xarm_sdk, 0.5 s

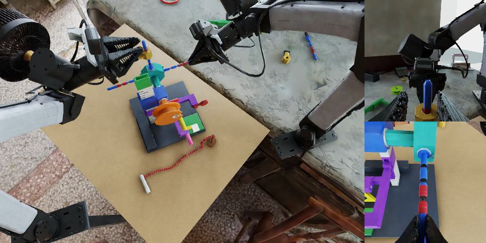R 293 -129 166, -2 87 -50, 100 4 2, 7. L 295 14 283, 5 -98 20, -100 -5 1, 29. Camera -83 15 709, 36 -10 -93, -32 -95 -2
right.set_servo_cartesian([293.3, -129.0, 165.5, 177.7, -60.0, 94.1])
right.set_gripper_position(67)
left.set_servo_cartesian([295.2, 13.6, 282.8, 2.8, -78.7, 89.9])
left.set_gripper_position(262)

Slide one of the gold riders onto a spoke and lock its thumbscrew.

right.set_gripper_position(41)
left.set_servo_cartesian([292.5, -1.2, 286.0, 2.2, -79.2, 89.5])
left.set_gripper_position(264)
